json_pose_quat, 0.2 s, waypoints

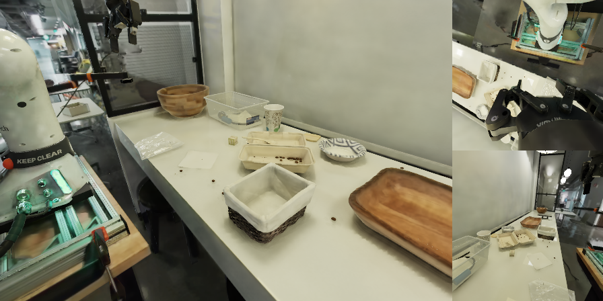R 266 22 392, -24 -28 -93, -27 94 -21, 89. Camera 19 -688 405, 58 68 -46, 74 -67 -5
{"arm": {"position": [0.266, 0.022, 0.392], "rotation": [0.140, 0.120, -0.975, 0.127], "gripper": 0.089}}

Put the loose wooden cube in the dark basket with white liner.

{"arm": {"position": [0.277, 0.019, 0.384], "rotation": [0.137, 0.148, -0.972, 0.123], "gripper": 0.065}}
